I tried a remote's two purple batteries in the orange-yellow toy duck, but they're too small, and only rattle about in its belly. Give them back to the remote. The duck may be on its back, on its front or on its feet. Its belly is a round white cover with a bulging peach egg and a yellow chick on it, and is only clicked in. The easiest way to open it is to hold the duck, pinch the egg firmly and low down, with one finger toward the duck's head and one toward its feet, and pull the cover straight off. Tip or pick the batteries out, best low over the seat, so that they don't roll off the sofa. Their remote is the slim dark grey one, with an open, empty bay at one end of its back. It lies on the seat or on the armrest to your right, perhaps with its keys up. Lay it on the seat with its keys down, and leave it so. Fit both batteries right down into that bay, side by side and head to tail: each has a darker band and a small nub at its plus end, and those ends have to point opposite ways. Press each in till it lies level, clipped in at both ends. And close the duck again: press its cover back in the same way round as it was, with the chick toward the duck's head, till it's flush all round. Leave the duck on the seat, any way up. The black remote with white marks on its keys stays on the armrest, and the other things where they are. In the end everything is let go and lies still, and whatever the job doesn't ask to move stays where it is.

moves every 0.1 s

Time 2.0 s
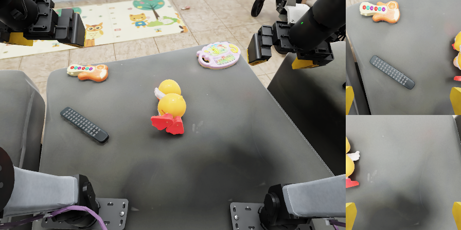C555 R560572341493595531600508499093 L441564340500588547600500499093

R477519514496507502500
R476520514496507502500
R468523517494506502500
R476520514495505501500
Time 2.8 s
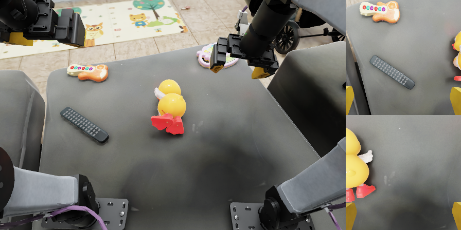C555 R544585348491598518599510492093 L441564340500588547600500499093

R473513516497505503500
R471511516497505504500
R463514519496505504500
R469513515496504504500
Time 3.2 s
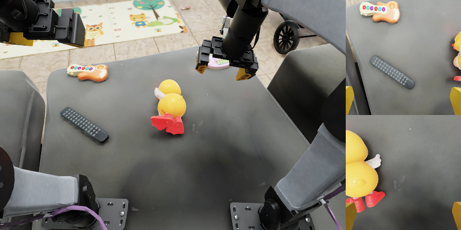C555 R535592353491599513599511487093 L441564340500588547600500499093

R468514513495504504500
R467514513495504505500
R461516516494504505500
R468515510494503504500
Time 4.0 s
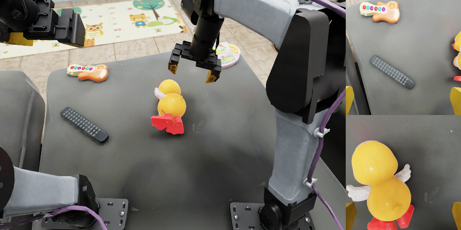C555 R518603362485599505597515481093 L441564340500588547600500499093

R473515503492503503500
R476511503493503503500
R478509502493503503500
R482510497492502502500
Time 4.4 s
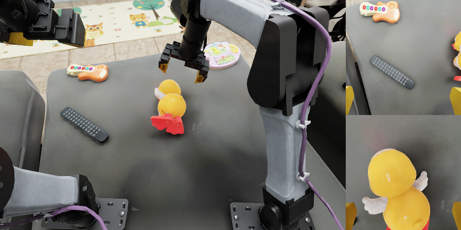C555 R510608367481598502596519478093 L441564340500588547600500499093

R485511493492501501500
R488509492492501500500
R489508492492501500500
R490507493493501500500
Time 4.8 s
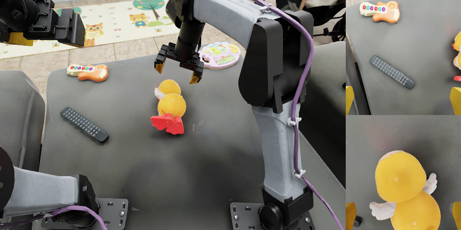C555 R506610368480598501595520477093 L441564340500588547600500499093

R491508492492501499500
R491509491492500499500
R492508490493500499500
R495506488493500499500
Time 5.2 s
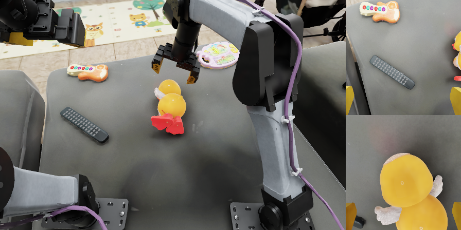C555 R504611369479598499595520476093 L441564340500588547600500499093

R498504488493500499500
R498504489494500499500
R498504489494500499500
R499505490494500498500
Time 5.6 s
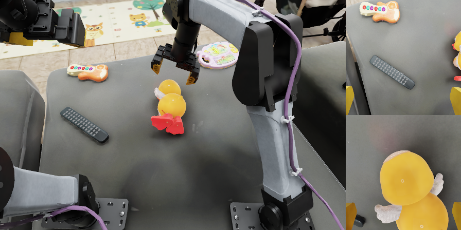C555 R504611368479598498595520476093 L441564340500588547600500499093

R499504491495500499500
R499503493496500499500
R500501495
R500500498
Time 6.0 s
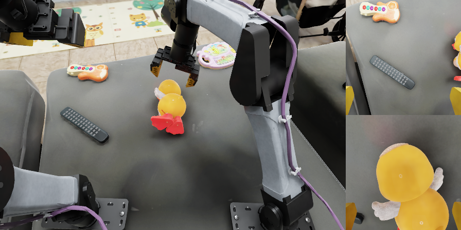C555 R504612366480598494595518475093 L441564340500588547600500499093

hold
hold
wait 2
R497513500
R495527499501499500500
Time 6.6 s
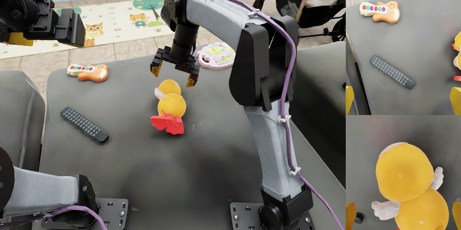C555 R504612366480598493595517475093 L441564340500588547600500499093

R495526499
R494526502503499501500
R492521508506499503500
R494519508505500503500
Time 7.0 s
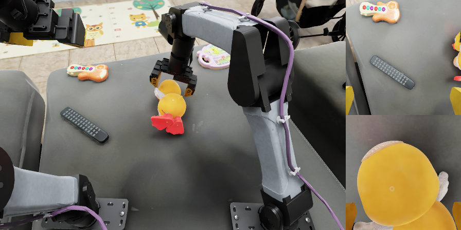C555 R503622363482598490596515476093 L441564340500588547600500499093

R494516507505500502500
R492513508505500503500
R493515506504500502500
R495512505503500502500
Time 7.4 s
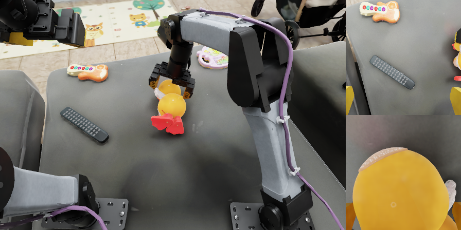C555 R501625364481598492596517476093 L441564340500588547600500499093

R496512505503500501500
R497514504
R497516502
R497518502
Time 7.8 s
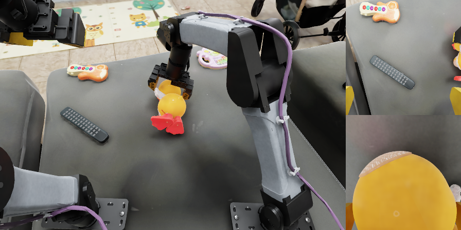C555 R501627364480598493596517476093 L441564340500588547600500499093

R497518502
R498515503
R499511503
R499508503
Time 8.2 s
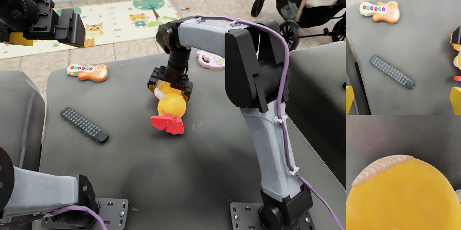C555 R500630364480598493596517477093 L441564340500588547600500499093

R500507502
R500507502
R500507502
R500505502
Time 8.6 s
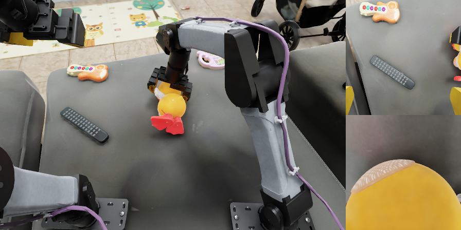C555 R500631365480598494596518477093 L441564340500588547600500499093

R501504501
R501502500
hold
hold
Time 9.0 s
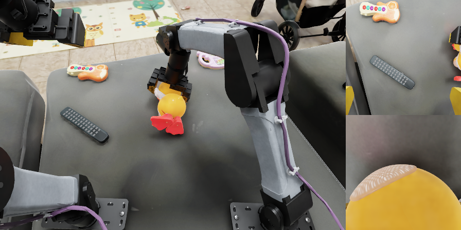C555 R500631365480598495595519477093 L441564340500588547600500499093

hold
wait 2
R501500499499500500460
R501500499499500500460
R501499499500500500460
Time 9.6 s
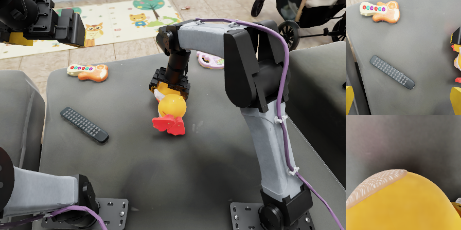C555 R500632365480598495595519476081 L441564340500588547600500499093

R501499499500500500460
R501499499500500500460
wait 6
R500486500
R500474500
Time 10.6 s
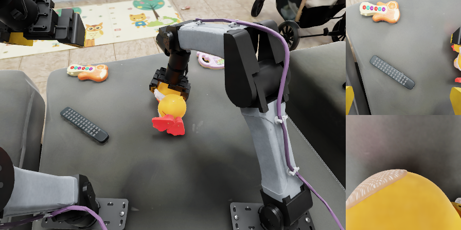C555 R500632365480598494595518476081 L441564340500588547600500499093

R501468500505500500490
R501462501510501501490
R500454502519502502490
R498445504527503503490
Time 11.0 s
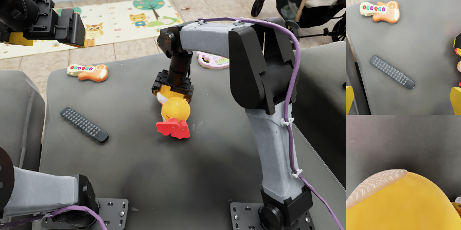C555 R503630360484599496596514477081 L441564340500588547600500499093

R495440508533503504490
R491439514537504506490
R491440515538505506490
R492441515539506506490
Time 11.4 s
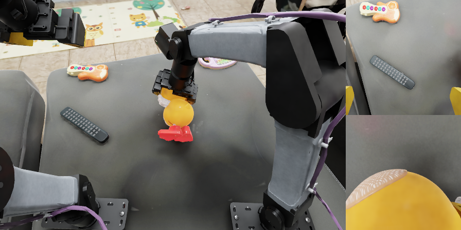C555 R505620354486597519597518481081 L441564340500588547600500499093

R492438514539506506490
R491435514540506506490
R491431513541506507490
R491429511542507507490
